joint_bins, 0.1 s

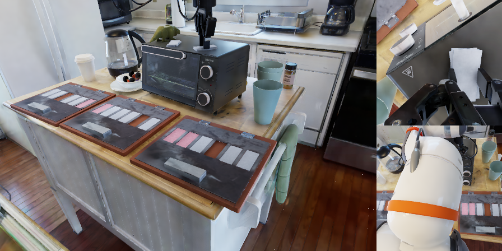R joints -30 44 28 -66 -20 105 36, 730 -163 223, 0 0 -100, 64 77 0, 34. Camera 1 -567 410, 71 47 -52, 54 -84 -3

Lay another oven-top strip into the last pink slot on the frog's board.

128 127 128 128 128 127 128 77
